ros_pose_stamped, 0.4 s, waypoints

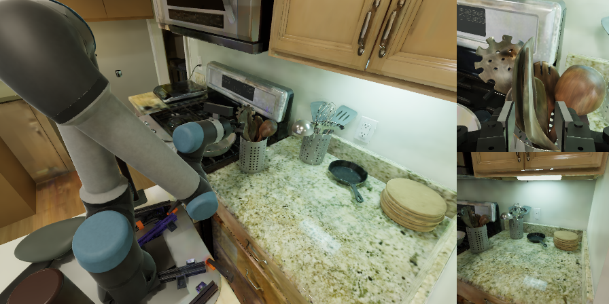R 505 161 282, 88 37 -30, 40 -92 4, 31. Camera 72 -381 664, 47 65 -59, 81 -59 0
pose: {position: {x: 0.5049, y: 0.1605, z: 0.2819}, orientation: {x: -0.788, y: -0.177, z: -0.581, w: 0.106}}
gripper: {position: 0.0310}

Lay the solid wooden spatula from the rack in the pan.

pose: {position: {x: 0.5342, y: 0.1750, z: 0.2715}, orientation: {x: -0.788, y: -0.177, z: -0.580, w: 0.106}}
gripper: {position: 0.0311}
